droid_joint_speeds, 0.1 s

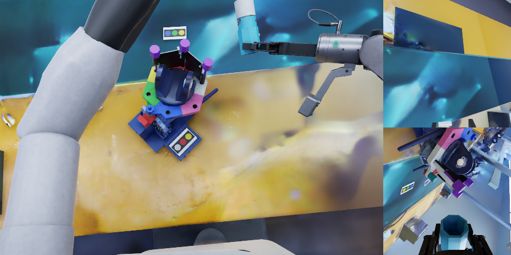R joints 65 68 -84 -88 -66 -34 -31, 485 -146 238, 35 88 -31, -39 44 81, 42. L joints -80 -1 54 -51 -134 42 60, 616 -121 327, 39 -53 -75, -9 -84 54, 54. Camera 151 -13 854, 25 3 -97, -9 -99 -6

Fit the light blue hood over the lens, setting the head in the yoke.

[-0.03, 0.02, 0.02, -0.14, 0.13, 0.00, 0.08, 1.00, 0.00, 0.00, 0.00, 0.00, 0.00, 0.01, 0.00, 0.22]
